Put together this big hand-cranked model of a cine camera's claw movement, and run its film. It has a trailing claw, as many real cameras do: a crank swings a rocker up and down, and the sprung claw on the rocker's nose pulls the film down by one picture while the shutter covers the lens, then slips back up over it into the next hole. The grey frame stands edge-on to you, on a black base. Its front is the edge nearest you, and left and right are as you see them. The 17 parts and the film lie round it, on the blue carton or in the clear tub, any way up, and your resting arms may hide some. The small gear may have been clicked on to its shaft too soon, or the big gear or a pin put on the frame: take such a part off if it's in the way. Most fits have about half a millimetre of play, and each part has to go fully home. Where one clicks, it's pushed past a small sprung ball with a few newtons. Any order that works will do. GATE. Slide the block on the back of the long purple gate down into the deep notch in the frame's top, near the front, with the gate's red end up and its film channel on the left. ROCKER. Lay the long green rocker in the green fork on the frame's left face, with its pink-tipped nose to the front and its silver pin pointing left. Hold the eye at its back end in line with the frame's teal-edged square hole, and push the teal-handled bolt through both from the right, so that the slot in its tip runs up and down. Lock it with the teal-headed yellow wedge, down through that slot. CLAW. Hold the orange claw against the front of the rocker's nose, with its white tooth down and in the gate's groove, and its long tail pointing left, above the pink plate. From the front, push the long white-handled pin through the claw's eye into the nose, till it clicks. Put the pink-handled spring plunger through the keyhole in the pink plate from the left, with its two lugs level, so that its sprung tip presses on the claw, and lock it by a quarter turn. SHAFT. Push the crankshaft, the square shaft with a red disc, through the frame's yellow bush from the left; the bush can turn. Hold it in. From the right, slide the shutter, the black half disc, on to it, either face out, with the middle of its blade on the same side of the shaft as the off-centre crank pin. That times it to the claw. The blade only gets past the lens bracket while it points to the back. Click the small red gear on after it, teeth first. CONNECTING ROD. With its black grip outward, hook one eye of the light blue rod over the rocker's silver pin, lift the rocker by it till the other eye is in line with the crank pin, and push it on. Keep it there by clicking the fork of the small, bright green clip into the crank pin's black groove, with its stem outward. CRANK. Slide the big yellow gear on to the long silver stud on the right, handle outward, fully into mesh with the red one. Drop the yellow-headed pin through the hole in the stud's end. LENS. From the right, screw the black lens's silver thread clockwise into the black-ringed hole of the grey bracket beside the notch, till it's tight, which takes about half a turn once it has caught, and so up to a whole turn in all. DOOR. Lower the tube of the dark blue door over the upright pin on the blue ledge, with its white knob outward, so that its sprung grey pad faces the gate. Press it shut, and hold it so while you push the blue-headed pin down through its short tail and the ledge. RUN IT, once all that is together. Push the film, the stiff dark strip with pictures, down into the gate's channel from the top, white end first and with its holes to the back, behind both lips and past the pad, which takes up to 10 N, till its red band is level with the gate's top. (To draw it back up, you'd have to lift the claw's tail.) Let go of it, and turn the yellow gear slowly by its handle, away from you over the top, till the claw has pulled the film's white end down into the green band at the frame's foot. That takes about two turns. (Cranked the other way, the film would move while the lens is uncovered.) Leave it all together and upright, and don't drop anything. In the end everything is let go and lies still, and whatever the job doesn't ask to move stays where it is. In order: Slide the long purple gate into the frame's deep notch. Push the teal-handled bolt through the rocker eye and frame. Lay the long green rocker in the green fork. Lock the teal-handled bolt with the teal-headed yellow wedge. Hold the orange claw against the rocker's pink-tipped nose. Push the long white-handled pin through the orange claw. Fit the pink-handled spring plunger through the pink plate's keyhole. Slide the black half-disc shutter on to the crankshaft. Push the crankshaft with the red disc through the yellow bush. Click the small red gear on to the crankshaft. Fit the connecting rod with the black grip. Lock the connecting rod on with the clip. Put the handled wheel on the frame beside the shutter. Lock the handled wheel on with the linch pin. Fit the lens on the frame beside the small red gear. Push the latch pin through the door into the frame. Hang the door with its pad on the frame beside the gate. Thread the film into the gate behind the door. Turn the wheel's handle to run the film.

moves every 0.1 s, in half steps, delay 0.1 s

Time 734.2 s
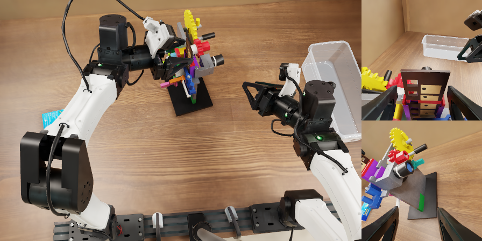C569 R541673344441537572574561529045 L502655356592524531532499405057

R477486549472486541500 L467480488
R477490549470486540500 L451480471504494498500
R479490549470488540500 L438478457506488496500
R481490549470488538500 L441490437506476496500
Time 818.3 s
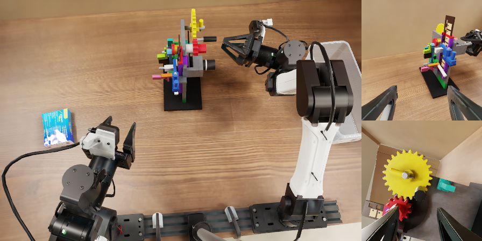C569 R528681381405492529499597524044 L465661312527514595596500473057

R474498507
R476496509
R481498511
R479498511
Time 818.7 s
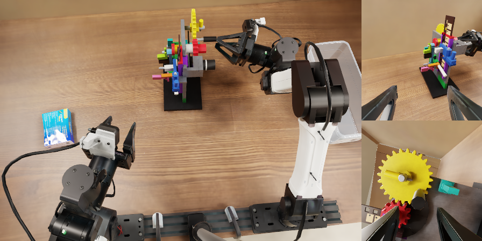C569 R523681382404492528499597522044 L465661312527514595596500473057

R486498507
R490500507
R490498507
R488498507
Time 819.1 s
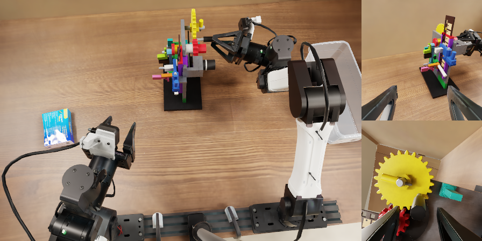C569 R521681384404492529499597523044 L465661312527514595596500473057

R484498505
R484498505
R492500506
R498500504
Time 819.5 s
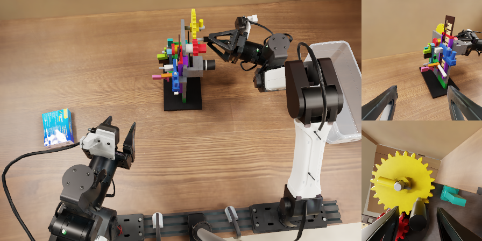C569 R518680384404492528499597523044 L465661312527514595596500473057

hold
hold
hold
R502502500502502500460
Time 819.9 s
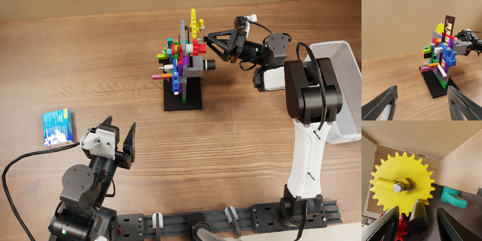C569 R518680384405492529499597523044 L465661312527514595596500473057

R502500500502502500460
R502502500500502500480
R500500500500500500486
R500500500500500500486
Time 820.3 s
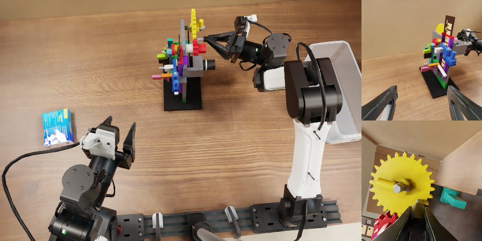C569 R518680385405492529499597524015 L465661312527514595596500473057

R500500500500500500486
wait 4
R500500496500500500506
R500498494
R499496490
R499494486502498500500
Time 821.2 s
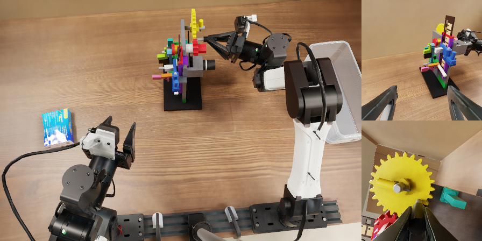C569 R518680385405492529499597524015 L465661312527514595596500473057

R499490484
R497488482
R497482480
R497478476502496500500
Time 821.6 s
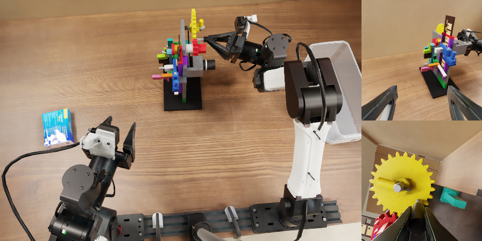C569 R518680384405492530499597524015 L465661312527514595596500473057

R495472472504494498500
R495466472504494498500
R495462472506494498500
R495456472508494500500
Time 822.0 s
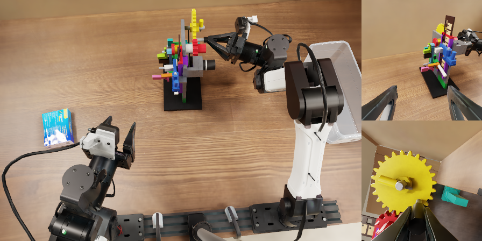C569 R518680383405492530500597524015 L465661312527514595596500473057

R495450472510494501500
R495444472512494501500
R495446474512494501500
R495444476512494501500
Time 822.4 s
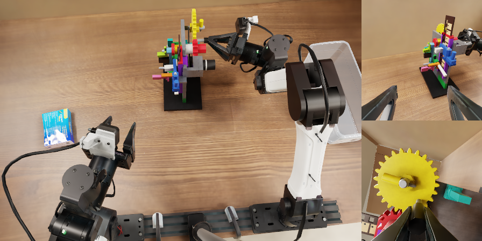C569 R518679382405492530500597524015 L465661312527514595596500473057

R495440478512494501500
R497436478512496501500
R497432480512496501500
R497434480514496501500
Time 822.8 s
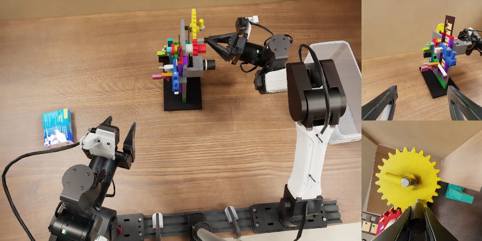C569 R518678382405493530500597523015 L465661312527514595596500473057

R497438482514498501500
R499442484514498501500
R499442486514498501500
R499442486514498503500
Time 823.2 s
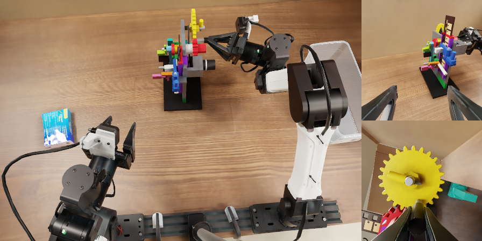C569 R518677381405493529500597524015 L465661312527514595596500473057

R499442486514498503500
R499446488512498503500
R498454492510498503500
R498468496506500502500
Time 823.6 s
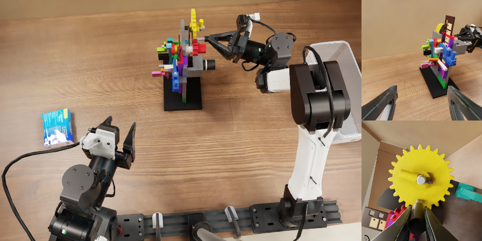C569 R518671380404491528499596529015 L465661312527514595596500473057

R498492498
R498508498
R498510496
R498510496
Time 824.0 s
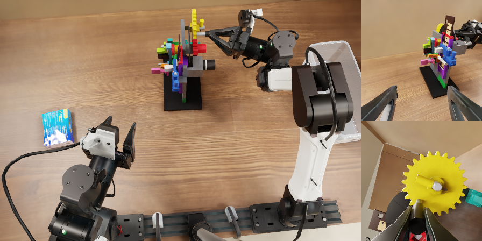C569 R518669380405489530499595530015 L465661312527514595596500473057

R500504502492498498500
R502498508486500497500
R502494508488500497500
R503486512
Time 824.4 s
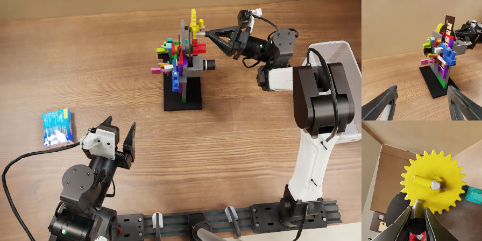C569 R518669380405492530499597524015 L465661312527514595596500473057

R503482516
R503480516
R503476520504504500500
R503474524504506500500
